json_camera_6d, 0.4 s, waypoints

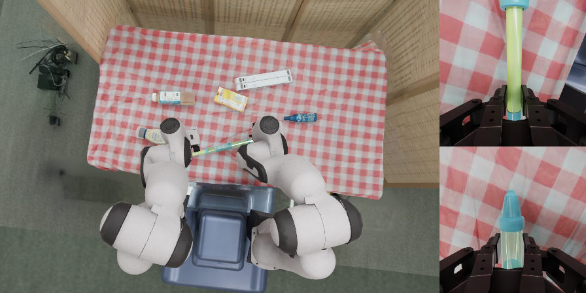R 167 -31 1333, -1 13 99, 22 97 -13, 25. L -159 39 1318, 4 34 94, 22 91 -34, 16. Camera 1376, 1 -13 -99
{"right": {"position": [0.167, -0.031, 1.333], "rotation": [0.975, -0.220, 0.038, 0.223, 0.967, -0.125], "gripper": 0.025}, "left": {"position": [-0.159, 0.039, 1.318], "rotation": [0.974, -0.221, 0.041, 0.221, 0.915, -0.338], "gripper": 0.016}}

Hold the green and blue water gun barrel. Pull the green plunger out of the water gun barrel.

{"right": {"position": [0.262, -0.029, 1.332], "rotation": [0.988, -0.151, 0.026, 0.153, 0.980, -0.130], "gripper": 0.000}, "left": {"position": [-0.124, 0.025, 1.321], "rotation": [0.988, -0.151, 0.035, 0.154, 0.927, -0.343], "gripper": 0.000}}
